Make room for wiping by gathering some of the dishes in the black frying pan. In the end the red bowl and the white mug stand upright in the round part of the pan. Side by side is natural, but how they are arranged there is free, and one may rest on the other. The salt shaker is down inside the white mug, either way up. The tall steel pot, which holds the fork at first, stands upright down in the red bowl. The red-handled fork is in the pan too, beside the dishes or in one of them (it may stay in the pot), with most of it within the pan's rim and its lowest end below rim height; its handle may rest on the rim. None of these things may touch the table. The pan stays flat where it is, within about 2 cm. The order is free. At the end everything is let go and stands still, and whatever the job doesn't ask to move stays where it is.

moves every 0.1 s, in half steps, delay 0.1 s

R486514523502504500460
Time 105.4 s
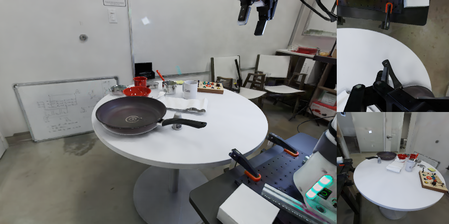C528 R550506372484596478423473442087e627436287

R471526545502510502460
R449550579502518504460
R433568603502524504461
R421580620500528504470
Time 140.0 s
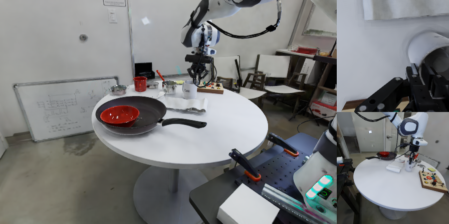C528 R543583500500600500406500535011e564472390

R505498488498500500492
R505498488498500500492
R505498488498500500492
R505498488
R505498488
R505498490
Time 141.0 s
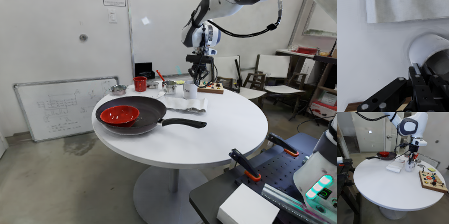C528 R544583498500600499406500535007e565470389

R498388502
R500382502
R504392502
R506426501
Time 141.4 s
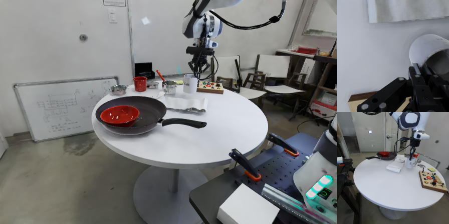C528 R543569498498600499406498534007e566465387

R508456501501500494493
R508478501501500492493
R506486503501500492493
R506484505501502494493
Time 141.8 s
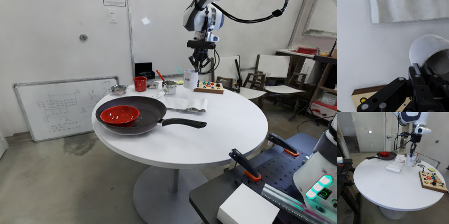C528 R543566497498600499406499534007e566462386

R505482509503502494493
R505482509
R501484506
R498490504
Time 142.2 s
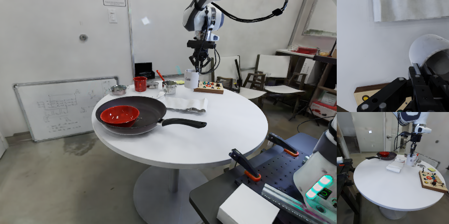C528 R544565498500600500406500534007e566462385

R498494504
R498500504
R500502504
R500504504
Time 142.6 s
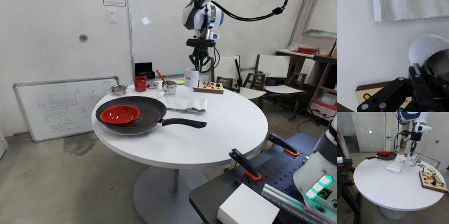C528 R544563498500600500406501535007e566462385

R500504504
R500504504
R500504504
R500504504
R502504504
R502504504
R502504502
R502502502
hold
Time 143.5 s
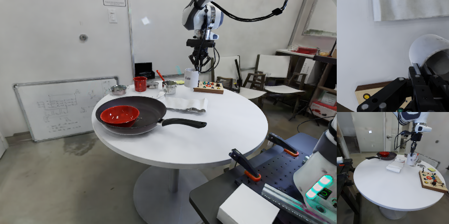C528 R544564498501600500406501535007e566462385

hold
hold
hold
hold
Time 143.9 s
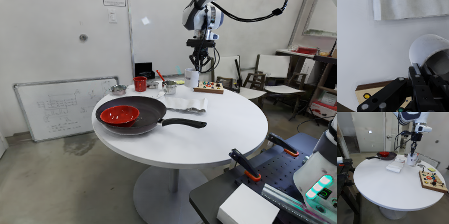C528 R544564498501600500406501535007e565462385

hold
R474492477500494500493
R452484457498488500493
R416474423498480500493
R389462392498474502493
R376454366498470502493
R373450354500470502493
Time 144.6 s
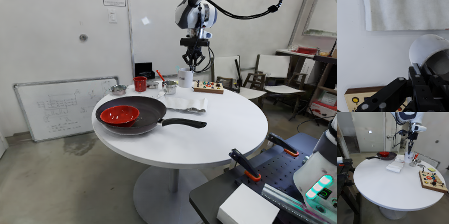C528 R529561489502600499403502525007e562458380

R377450350500470502493
R381454351502470504493
R385458353502470504493
R389460355502472504493
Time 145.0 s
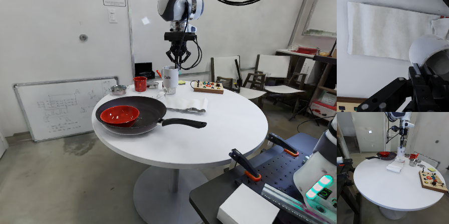C528 R510555473502600499401502511007e558450370

R389468357502472502493
R386476359502470502493
R404530379502474502493
R422580397502478504493
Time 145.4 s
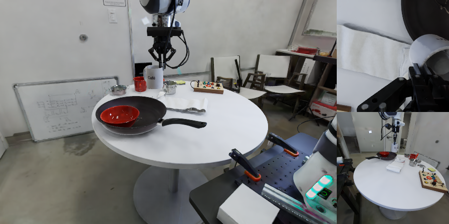C528 R491550454502600499400502495007e556446362

R459630433502486502493
R486660460502494502493
R498650480
R496626483
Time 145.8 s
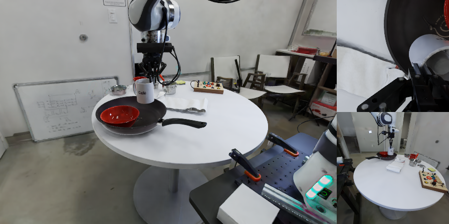C528 R483567444502600499401502488007e551449361

R492580485
R488544485499500506493
R487520487499500506493
R485512488499500508493
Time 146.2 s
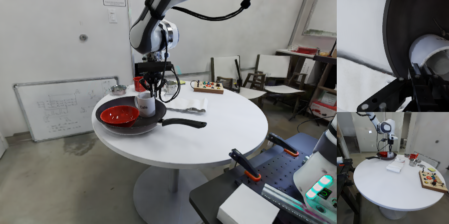C528 R484581443504600500401504488007e547455363

R487510489499500508515
R487510489499500506515
R489510487499500506515
R491510487499500506506
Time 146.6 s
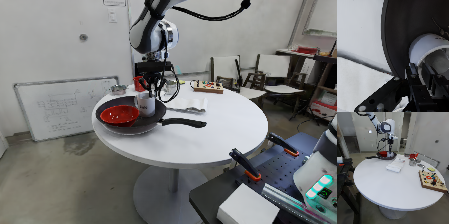C528 R483581443503600500401503488019e546455363

R494512485
R494512485
R498512486
R501512488
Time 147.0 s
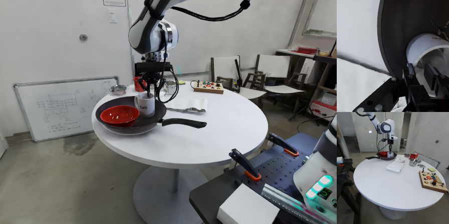C528 R482581442501600500401501489022e546455363

R503508490
R503504494
hold
R502470500
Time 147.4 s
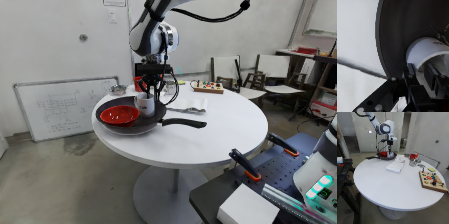C528 R482583441501600500401501489022e547454363

R502444502
R506404515502498500500
R515374526
R537388570510494499510
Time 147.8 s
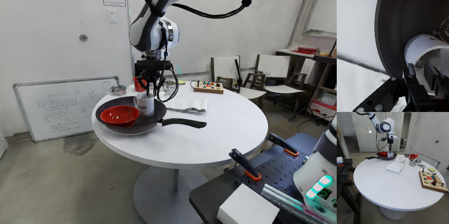C528 R481575443498600501401498488022e549452363

R554414612516492498510
R571456644521492496508
R573486661523490496500
R566502670526490497500
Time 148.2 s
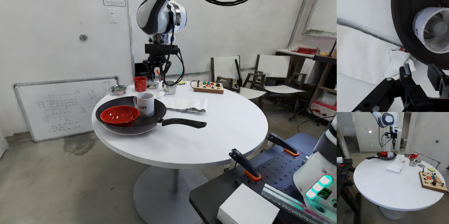C528 R490563460495599509401497485032e554449365

R558510673528490497500
R552512674528488497500
R548512676528488497500
R547510678528488497500
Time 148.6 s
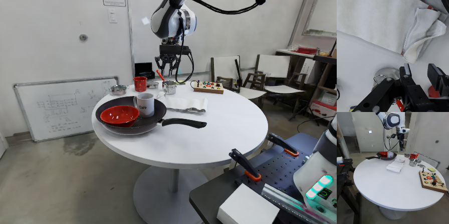C528 R499564481493598520402497481032e556454372

R545508678528488499500
R541508677526488501500
R538508675526488501500
R526510654522490502500
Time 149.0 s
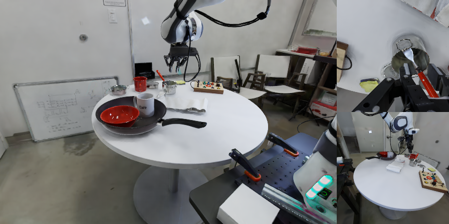C528 R511564509491594534403499476032e559465383

R516510634520492502500
R498510590514494501500
R484506555510494501500
R475502529506494501500
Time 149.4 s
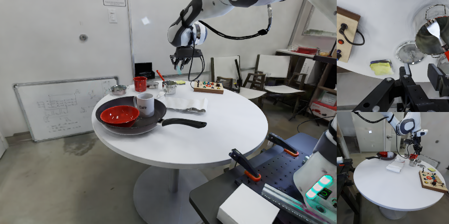C528 R516566523489591541403500474032e562475390

R472498517
R477496512
R483498510
R489500507
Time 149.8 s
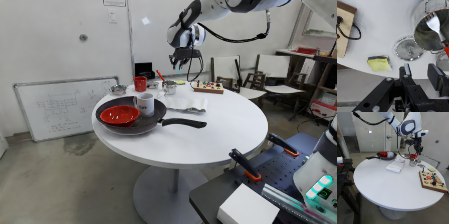C528 R513566525488590542404500472032e562478391

R494502503
hold
hold
hold
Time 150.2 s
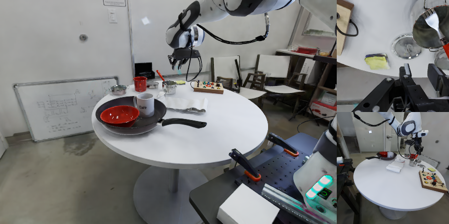C528 R512566526488590542404500472032e561479392

hold
hold
hold
hold
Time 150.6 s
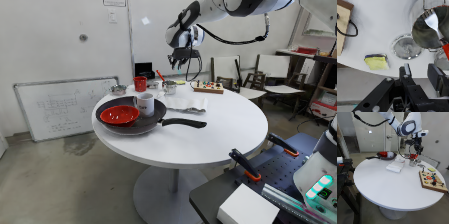C528 R512566525488590542404500472032e561479392

hold
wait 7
R501526494
R503554492
R503592490
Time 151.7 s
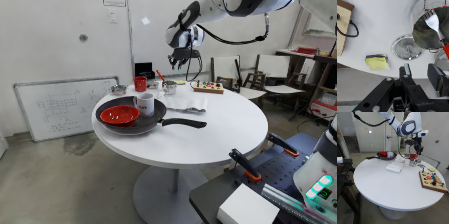C528 R513568525489591541404501472032e561481392

R503618492
R498618498
R496604504
R491574507506500505500
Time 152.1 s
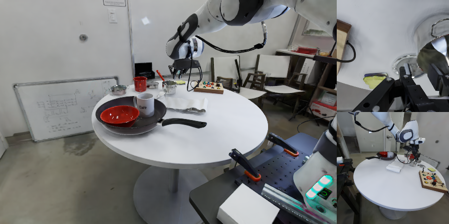C528 R514583522490591540404502472032e560485393

R489548513506500505500
R486522517505500507500
R486508519505500507500
R486502519505502507468
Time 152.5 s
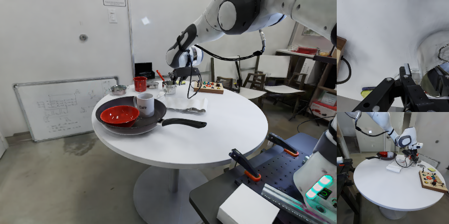C528 R515591521491591540404502472032e560490394

R488502517505502507468
R490504515506502505471
R491504513504502504481
R493506511504502504490
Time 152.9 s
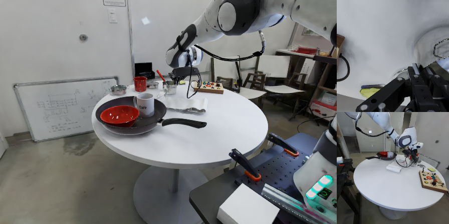C528 R514590522490591541404502472005e560491394

R495506510502502504495
R497506506502502504495
R500506502500500502495
R500506500
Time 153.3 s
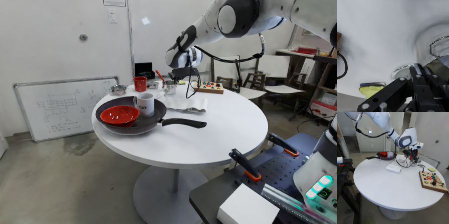C528 R513590524488590542404501472005e560493394

R500506498
R500506498
R500506496
R500484496
